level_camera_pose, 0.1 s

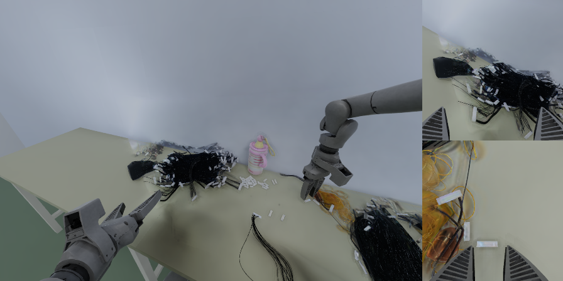R 429 556 471, 0 100 -1, -94 0 -34, 40. L -225 414 331, 2 36 93, 94 -33 11, 119. Base. Camera 589, 0 50 86, 100 0 0
R607639368500600499406500466040 L444603333502536593594467511119 B500500500

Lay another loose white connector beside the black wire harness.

R607641367500600499406500466042
